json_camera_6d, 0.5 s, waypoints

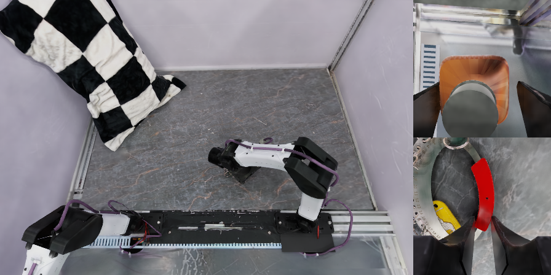R 144 146 986, 42 18 89, 58 70 -42, 20. L -460 544 643, -69 38 62, -6 -88 46, 87. Camera 956, -3 -48 -88
{"right": {"position": [0.144, 0.146, 0.986], "rotation": [0.700, -0.688, -0.189, 0.578, 0.703, -0.415], "gripper": 0.020}, "left": {"position": [-0.460, 0.544, 0.643], "rotation": [-0.723, -0.279, -0.631, -0.065, -0.883, 0.465], "gripper": 0.087}}

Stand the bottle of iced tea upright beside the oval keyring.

{"right": {"position": [0.144, 0.146, 0.986], "rotation": [0.700, -0.688, -0.189, 0.578, 0.703, -0.415], "gripper": 0.000}, "left": {"position": [-0.465, 0.549, 0.649], "rotation": [-0.732, -0.272, -0.624, -0.072, -0.880, 0.469], "gripper": 0.087}}
